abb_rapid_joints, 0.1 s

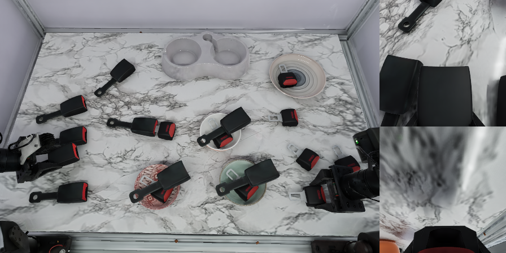R joints 6 62 31 -57 -23 94, 138 -318 56, -1 40 -92, -100 -3 -1, 53. L joints 25 85 35 -41 45 91, 231 372 51, 30 -64 -71, -92 -40 -2, 48. Camera 1 -6 720, 44 2 -90, 1 -100 -1
T_ROB_R: MoveAbsJ [6.5,62.0,31.0,-57.0,-23.5,94.5], vmax, fine, tool0;
T_ROB_R: g_MoveTo 52.7;
T_ROB_L: MoveAbsJ [24.6,84.5,34.9,-40.7,45.3,91.2], vmax, fine, tool0;
T_ROB_L: g_MoveTo 48.3;

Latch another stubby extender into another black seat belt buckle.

T_ROB_R: MoveAbsJ [8.8,59.9,45.5,-71.9,-18.3,94.7], vmax, fine, tool0;
T_ROB_R: g_MoveTo 11.8;
T_ROB_L: MoveAbsJ [16.7,75.6,38.8,-36.7,39.9,88.2], vmax, fine, tool0;
T_ROB_L: g_MoveTo 4.4;
